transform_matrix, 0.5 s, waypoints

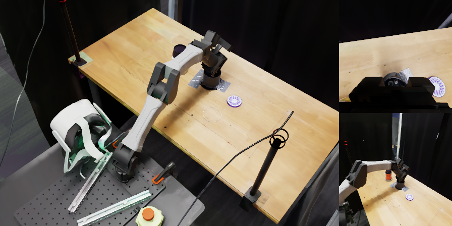R 603 102 45, 63 -10 -77, -13 -99 2, 19. Camera -297 -553 1137, 43 45 -78, 73 -69 0
matrix: 0.768 -0.133 0.627 0.603 -0.088 -0.991 -0.102 0.102 0.635 0.023 -0.772 0.045; gripper: 0.019

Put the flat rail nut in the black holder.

matrix: 0.768 -0.130 0.628 0.589 -0.087 -0.991 -0.099 0.104 0.635 0.022 -0.772 0.079
